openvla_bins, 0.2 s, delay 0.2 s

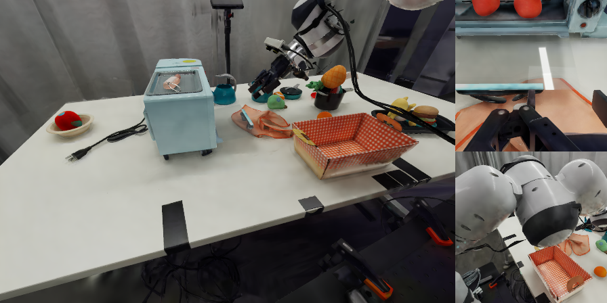R 99 -232 733, -74 60 30, -18 -60 78, 64. Camera 382, -2 -79 -61

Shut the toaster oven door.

131 129 131 128 128 126 186
